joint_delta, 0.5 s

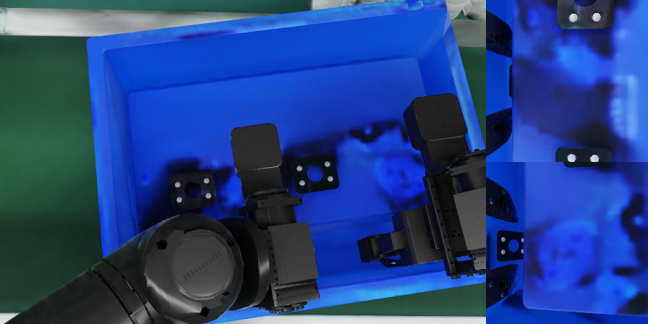R joints -68 -24 68 -46 -113 76 -44, 493 -206 52, -2 0 -100, 16 -99 -1, 59. L joints -71 5 -96 -52 153 26 66, 476 -30 34, 4 0 -100, 15 -99 1, 68. Camera 438 5 712, 25 -1 -97, 1 -100 2

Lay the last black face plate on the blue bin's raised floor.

R503518524532548485559477 L516458484593491536462477
